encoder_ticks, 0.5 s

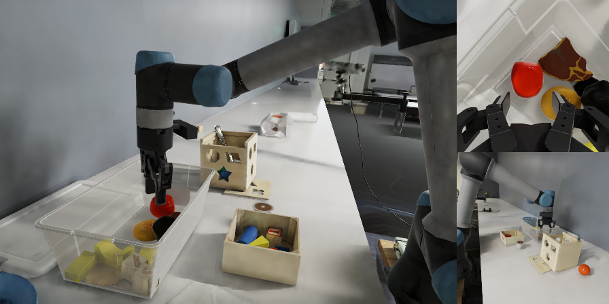R joints -187 -71 97 -115 -90 124, 601 58 66, -1 0 -100, -75 67 1, 56. Camera 302 620 361, 23 -93 -29, -96 -26 7
-84,1236,3148,739,1026,3463,56

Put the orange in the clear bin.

-161,1165,3023,932,1024,3300,72
